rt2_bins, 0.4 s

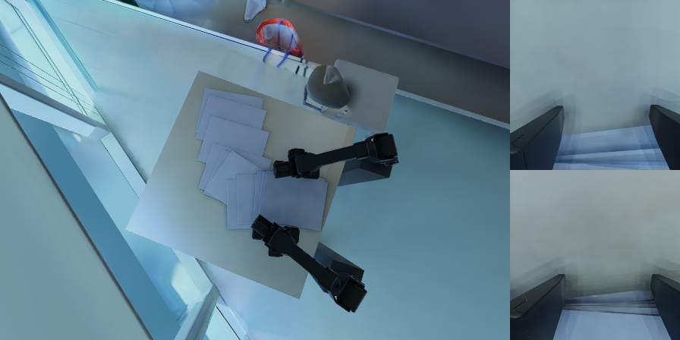R 346 -94 12, 0 -1 -100, -97 -23 0, 54. L 350 175 13, 1 0 -100, 98 22 1, 55. Camera 470 81 1070, 4 -12 -99, -95 -32 0

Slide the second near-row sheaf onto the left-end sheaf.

0 142 132 129 129 129 127 123 128 128 128 127 128 129 122
